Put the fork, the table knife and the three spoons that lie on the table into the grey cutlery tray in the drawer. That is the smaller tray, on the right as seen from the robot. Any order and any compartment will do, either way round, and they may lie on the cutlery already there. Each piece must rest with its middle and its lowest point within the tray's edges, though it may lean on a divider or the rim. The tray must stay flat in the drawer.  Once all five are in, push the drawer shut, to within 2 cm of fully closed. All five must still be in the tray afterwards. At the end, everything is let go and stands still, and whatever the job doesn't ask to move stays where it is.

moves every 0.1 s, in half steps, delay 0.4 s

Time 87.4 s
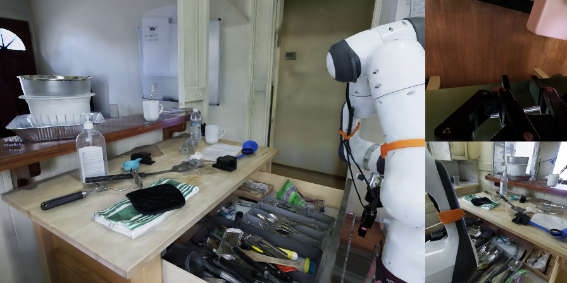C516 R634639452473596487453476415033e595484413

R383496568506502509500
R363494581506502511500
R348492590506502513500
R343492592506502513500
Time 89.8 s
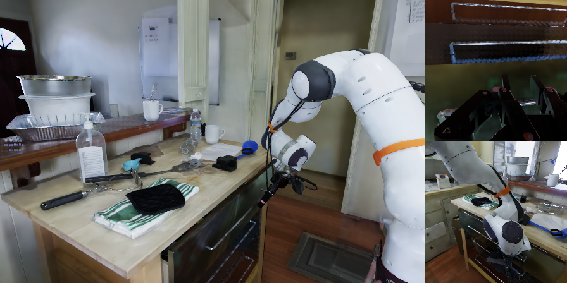C516 R550641504451587503459479411033e575499421

R470492513
R477492508
R483492505
R484492503
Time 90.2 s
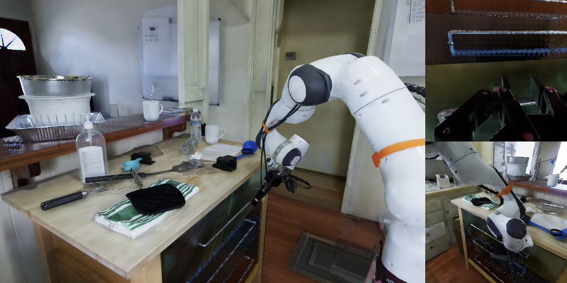C516 R546641507450587503459479411033e573501422

R486492502
R488492502
R490492502
R494492499
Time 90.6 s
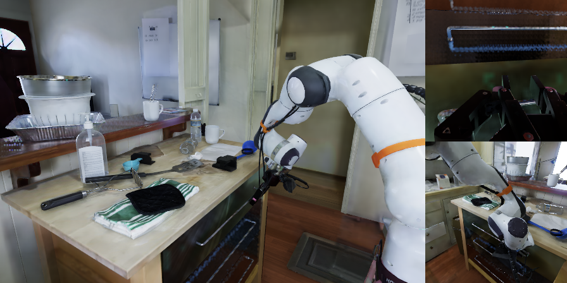C516 R544641508450587503459479411033e573502422

R496494499
R498494498
R496494499
R498494498
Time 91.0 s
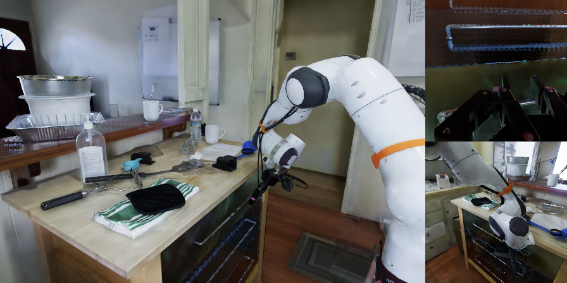C516 R543641508451587502458478412033e572503422

R498494498
R498494498
R498494498
R498494498
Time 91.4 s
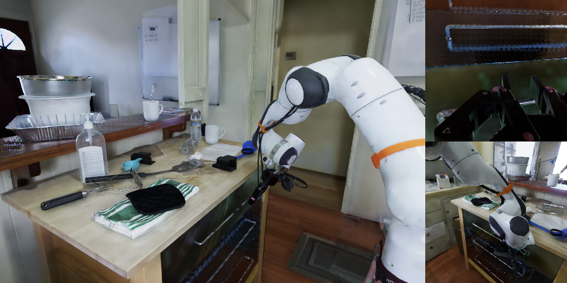C516 R543641508451587502458478412033e572502421

R498494498
R498494498
R511484490
R525472482
R546454470
R564442459
R575438451
R580446446
R580464442
R576484441
R561502450
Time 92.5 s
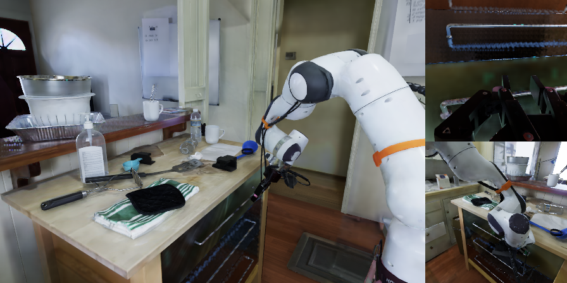C516 R545634507449586502459478412033e574498419

R550516459497498494500
R542522469497498494500
R539526475499498494500
R539526477499498492500
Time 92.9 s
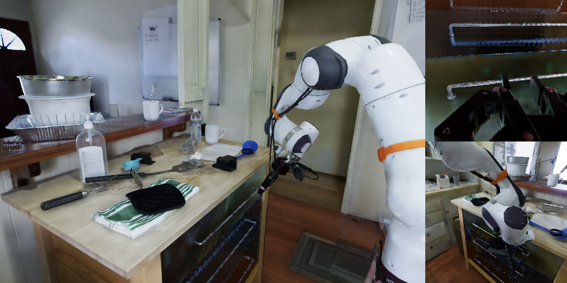C516 R551625503448585503459478412033e579491414

R537526480499500492500
R534522484499500494500
R523516492
R514510500
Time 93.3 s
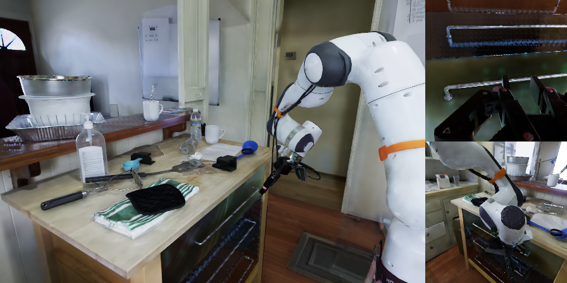C516 R553624501447585502459477412033e580489413

R507504505
R503502508
R501502506
R499500504
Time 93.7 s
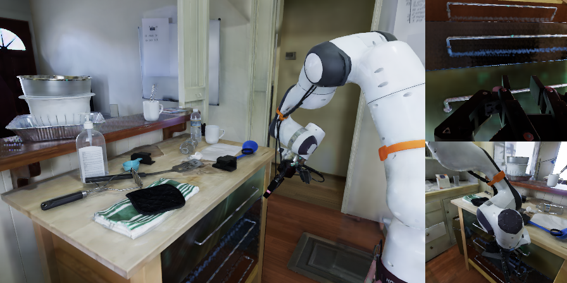C516 R556627498449586501459477412033e581489413

R496500503
R496500503
R496500503
hold
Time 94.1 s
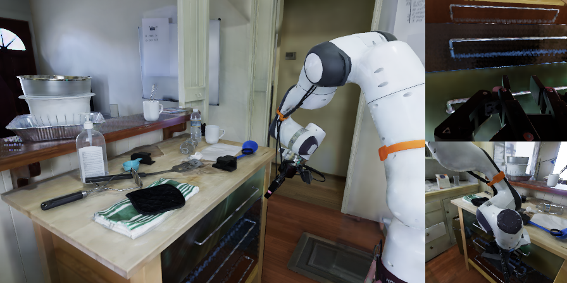C516 R557627499450587502459478412033e581489413

hold
hold
hold
hold
hold
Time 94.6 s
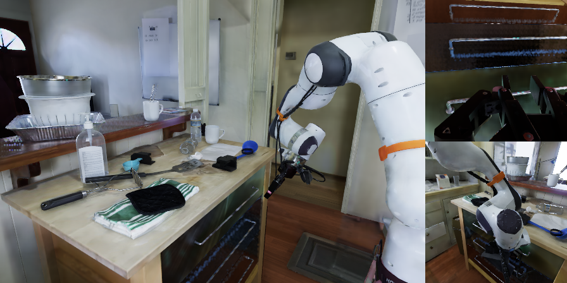C516 R557627499450586502459478412033e581489413

hold
hold
hold
hold
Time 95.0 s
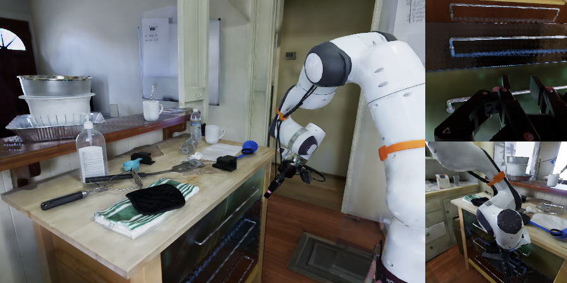C516 R557627499450586502459478412033e581489413

hold
hold
hold
hold
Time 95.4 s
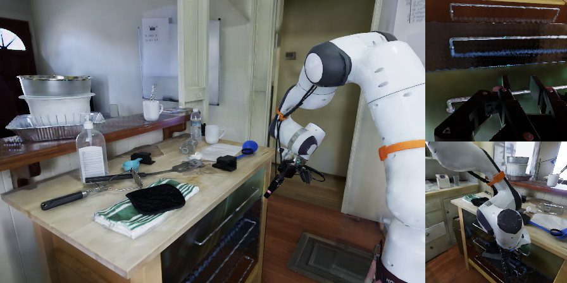C516 R557627499450586502459478412033e581489413

hold
hold
hold
hold
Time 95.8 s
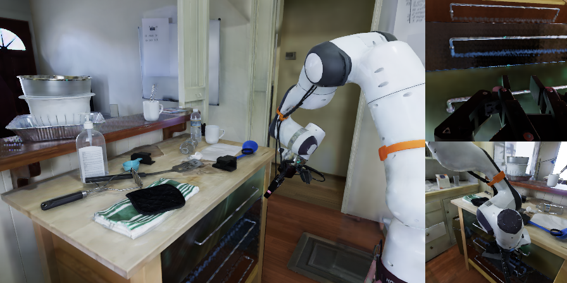C516 R557627499450586502459478412033e581489413

done
